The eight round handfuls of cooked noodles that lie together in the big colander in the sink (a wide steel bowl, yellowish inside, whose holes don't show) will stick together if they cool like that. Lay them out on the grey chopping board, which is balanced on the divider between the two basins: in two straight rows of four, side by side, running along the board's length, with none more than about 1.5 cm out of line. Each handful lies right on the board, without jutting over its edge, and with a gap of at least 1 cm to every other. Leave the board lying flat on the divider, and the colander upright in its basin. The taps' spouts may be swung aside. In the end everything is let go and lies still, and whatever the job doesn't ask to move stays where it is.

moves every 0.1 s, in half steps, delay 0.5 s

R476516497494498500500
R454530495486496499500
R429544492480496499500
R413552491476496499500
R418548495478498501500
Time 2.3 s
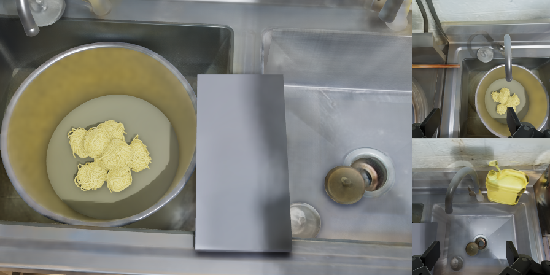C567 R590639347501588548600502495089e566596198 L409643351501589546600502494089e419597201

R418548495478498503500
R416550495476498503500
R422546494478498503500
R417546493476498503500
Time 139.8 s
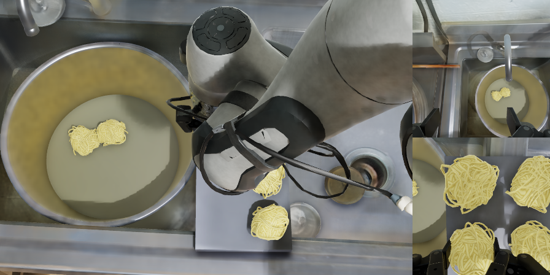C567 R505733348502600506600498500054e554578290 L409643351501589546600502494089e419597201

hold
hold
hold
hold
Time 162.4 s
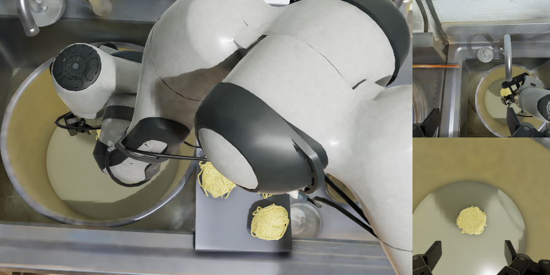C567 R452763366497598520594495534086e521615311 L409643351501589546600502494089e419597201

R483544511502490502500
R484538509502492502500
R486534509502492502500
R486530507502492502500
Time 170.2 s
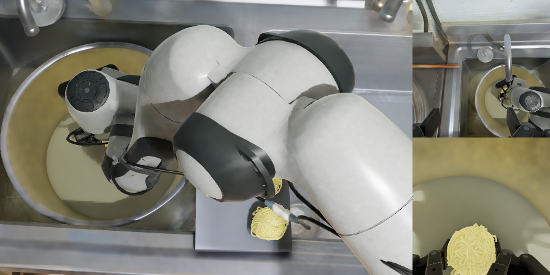C567 R449790372496598521591495540058e515640316 L409643351501589546600502494089e419597201

R553378439500534496490
R553380443502536498490
R553382445502536498490
R551382449502536498490
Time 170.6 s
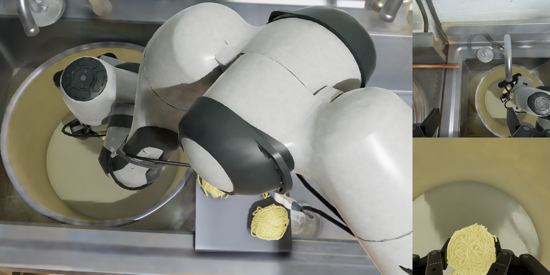C567 R451775369496598521592496538058e517626313 L409643351501589546600502494089e419597201

R553384449502536498490
R551384449502536500490
R555388445504536500490
R559392441504536500490
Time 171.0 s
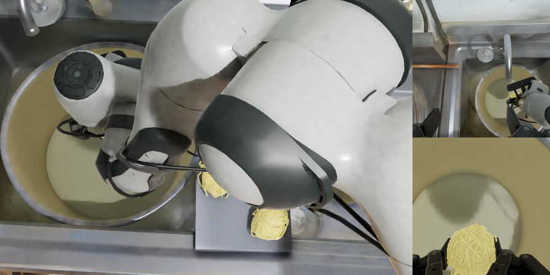C567 R457757360500598520597495524058e521608305 L409643351501589546600502494089e419597201

R562400436504538500490
R566406432504538500490
R564420436504536502490
R561430440504534502490
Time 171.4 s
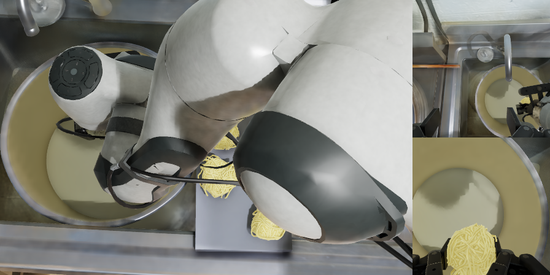C567 R464742351505598519599493508058e528593295 L409643351501589546600502494089e419597201

R549444451504530504490
R549452453504530504490
R549456451504530504490
R542462458504526502490
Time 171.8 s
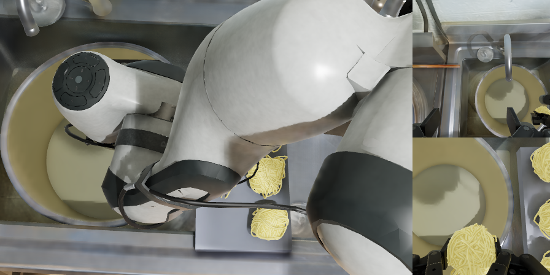C567 R473730341510598518599491494058e537583286 L409643351501589546600502494089e419597201

R543464453504526504490
R545466449504526504490
R539468454504526504490
R543472449506526504490
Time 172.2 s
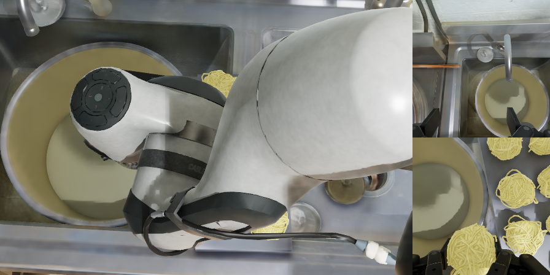C567 R483723331513598517598491480058e547576277 L409643351501589546600502494089e419597201

R545474447506528504490
R537478454506526504490
R532500460506522506490
R520516469506518506490
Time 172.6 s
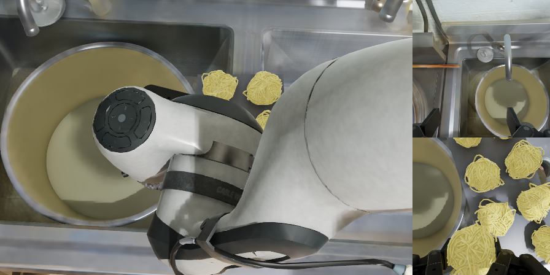C567 R493720321516598514594489468058e555572270 L409643351501589546600502494089e419597201

R511528477504516506490
R495524490506510508490
R482526505506506508490
R473526516506504508490
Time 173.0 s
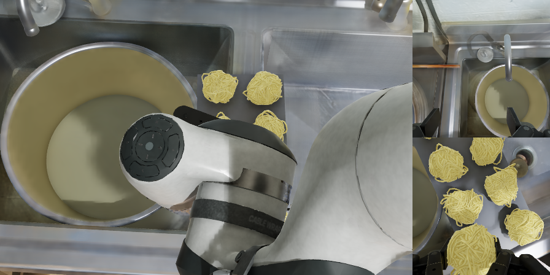C567 R503720312519597513590488457058e562570265 L409643351501589546600502494089e419597201

R469530522506502506490
R469532526506502504490
R469532526506502504490
R467530526506502504490
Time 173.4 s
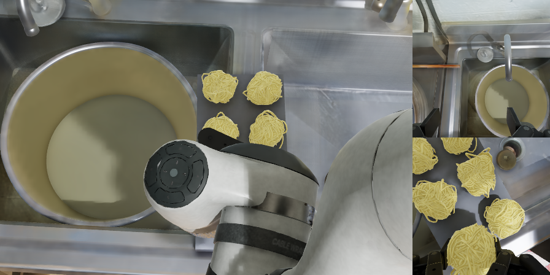C567 R509724306520597511587487452058e564570263 L409643351501589546600502494089e419597201

R465528526506502506490
R464526528504502506490
R464522528504502506490
R464516528504502506490
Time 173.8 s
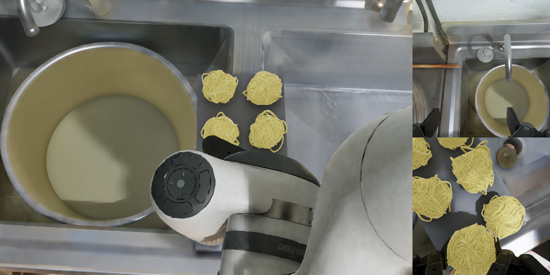C567 R510727305520597511586488451058e562570264 L409643351501589546600502494089e419597201

R462512530506502506490
R460508530506502506490
R460506530506502506490
R460504530504502506490
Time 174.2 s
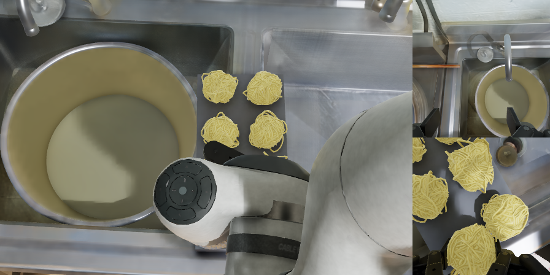C567 R511731304520597512586488451058e558571267 L409643351501589546600502494089e419597201

R460504530504502506490
R465506526
R475508519
R486506509
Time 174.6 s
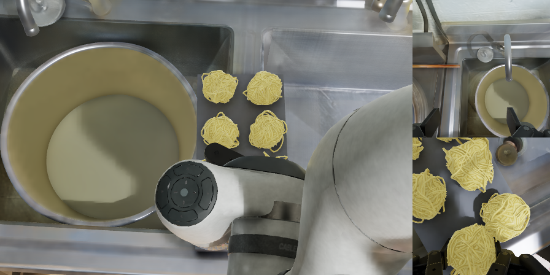C567 R511732304520597512586488451058e557572268 L409643351501589546600502494089e419597201

R494504502
hold
R504498498
R504498498
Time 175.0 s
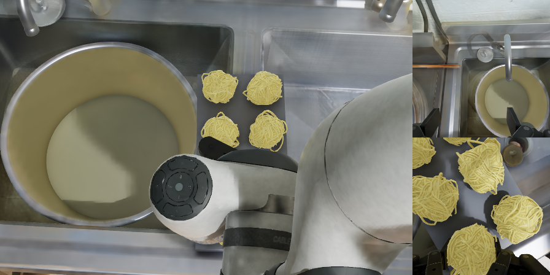C567 R508732307518598513586491450058e556572269 L409643351501589546600502494089e419597201

R504498498
R504498498
R504498498
R504498498
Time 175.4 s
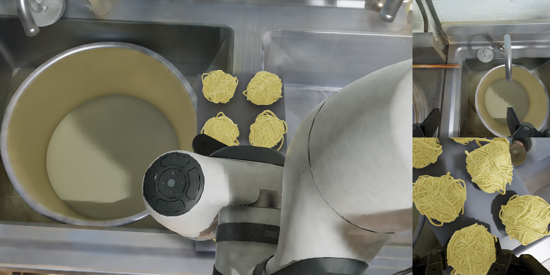C567 R505733308518598513586491450058e553573271 L409643351501589546600502494089e419597201

R504498498
R504498498
R504498498500500500514
R504498498500500500513
R504498498500500500513
R504496498502500500507
R504496498
R502496498
R500496500
R500494500
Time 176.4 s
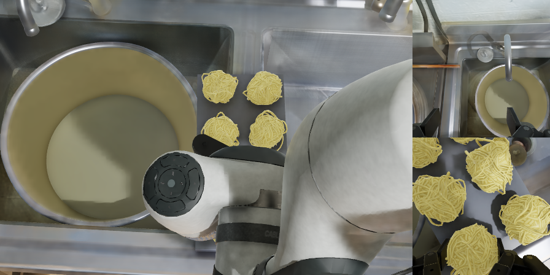C567 R506733308518598513586491450067e553573271 L409643351501589546600502494089e419597201

R498494500
R498494500
R500494500
R500476500
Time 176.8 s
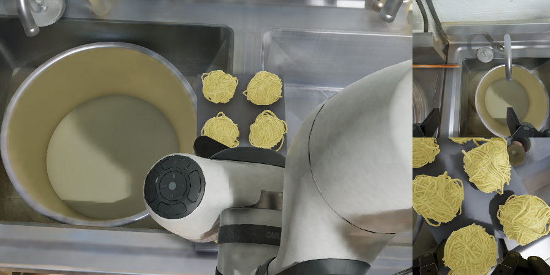C567 R506733308518597513586491450071e553573271 L409643351501589546600502494089e419597201

R502460500
R502424498
R506394496
R510372497
R514360499
R522370503492482504500
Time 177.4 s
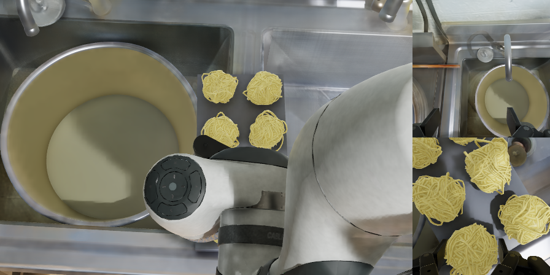C567 R505732308517597514586492450071e555572270 L409643351501589546600502494089e419597201

R528386506486468507500
R537402512483456511509
R543414516479450513509
R543420518479448513513
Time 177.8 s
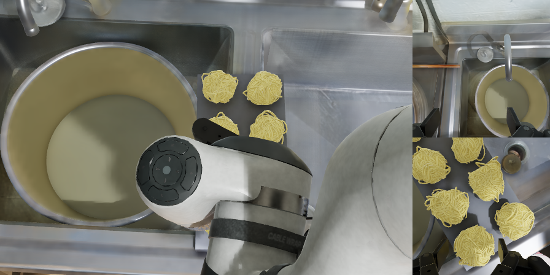C567 R506718310519597516585492448071e566570261 L409643351501589546600502494089e419597201

R541420520477446513505
R539420520477446515509
R535420522479446515500
R519440511483460513500
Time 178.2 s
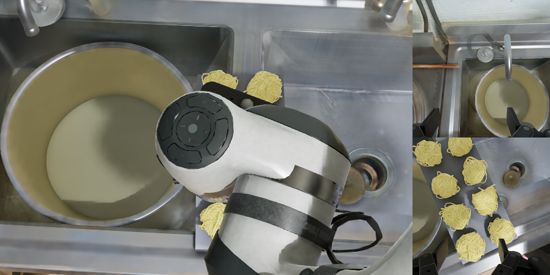C567 R511701315515597517592493461076e585571249 L409643351501589546600502494089e419597201

R502460502486476509500
R490478495490486505500
R486490493490490501500
R486494493490492501500
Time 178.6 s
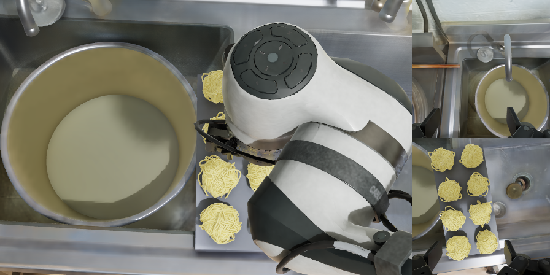C567 R519691321508599514598495483085e599576243 L409643351501589546600502494089e419597201

R486494493490492501500
R486494495490496501500
R488494501492498500500
R492498504
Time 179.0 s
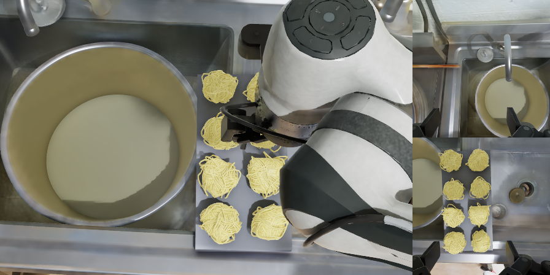C567 R523684323501599511600499497089e607580239 L409643351501589546600502494089e419597201

R494502506
R498506504
R500506502
hold
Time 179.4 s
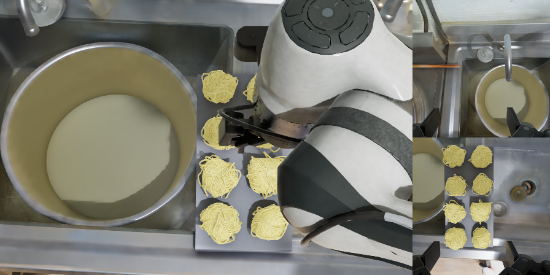C567 R522683321500600509600500500089e607580240 L409643351501589546600502494089e419597201

hold
hold
hold
hold
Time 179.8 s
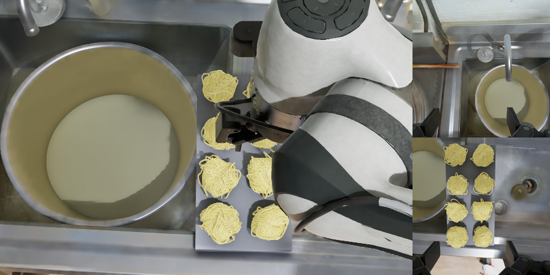C567 R521683322500600506600499501089e606579241 L409643351501589546600502494089e419597201

hold
hold
hold
hold
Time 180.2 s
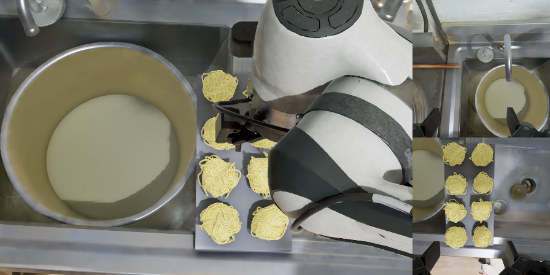C567 R521683322501600506600499501089e605578242 L409643351501589546600502494089e419597201

hold
hold
hold
hold
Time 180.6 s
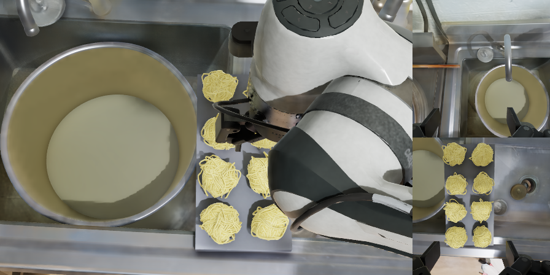C567 R521683322501600506600499501089e605578242 L409643351501589546600502494089e419597201

hold
hold
hold
hold
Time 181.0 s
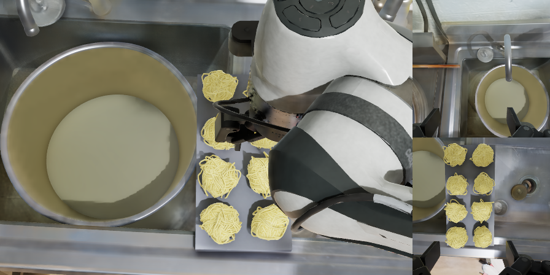C567 R521683322501600506600499501089e605578242 L409643351501589546600502494089e419597201

done
